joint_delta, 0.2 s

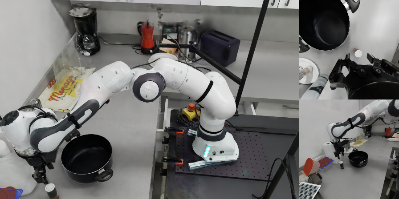R joints 8 60 24 -57 -20 104 21, 683 286 158, -17 -2 -99, -16 99 1, 71. Camera 202 880 1108, 7 -76 -64, -100 -10 0

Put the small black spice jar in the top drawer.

R531549492592493457483499
